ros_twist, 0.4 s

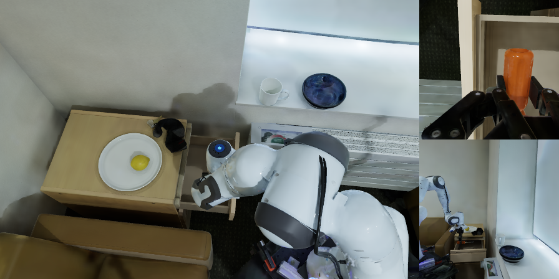R 471 75 190, -2 -1 -100, 71 71 -2, 29. Camera 205 331 1321, 35 -28 -89, -64 -77 -1

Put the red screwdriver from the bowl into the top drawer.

twist: {linear: {x: 0.004, y: 0.020, z: -0.114}, angular: {x: 0.01, y: 0.02, z: 0.02}}
gripper: {position: 0.000}
